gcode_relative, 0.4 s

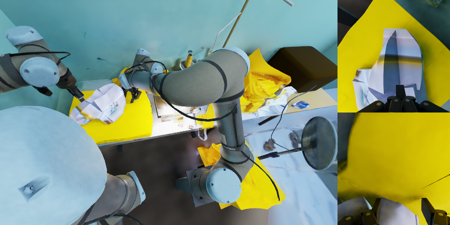R 578 98 57, -38 43 -82, -75 -66 0, 64. L 513 308 191, -4 -2 -100, 76 65 -4, 0. Camera 69 4 740, 46 -19 -86, -22 -97 10

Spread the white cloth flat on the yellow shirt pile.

T1 G91 G1 X0.0 Y0.0 Z0.0 A0.0 B0.0 C0.0 S64.0
T2 G91 G1 X4.1 Y-0.2 Z-1.5 A-0.6 B0.1 C0.5 S0.0
